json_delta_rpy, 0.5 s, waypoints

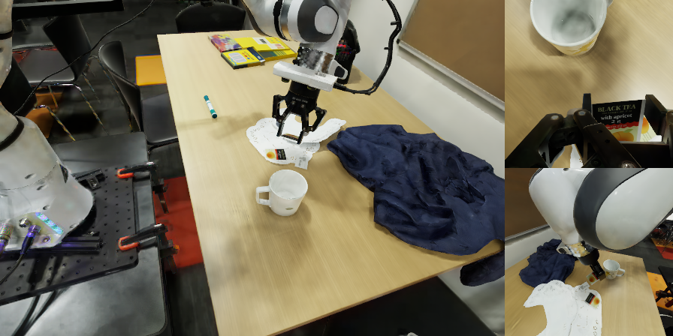R 572 12 129, -29 -28 -91, -66 75 -2, 55. Camera 264 -463 581, 28 63 -72, 94 -34 6

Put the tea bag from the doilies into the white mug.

{"arm": {"position": {"x": -58.6, "y": -122.9, "z": 22.3}, "rotation": {"roll": -23.7, "pitch": 25.2, "yaw": 0.6}, "grip": 0.18}}
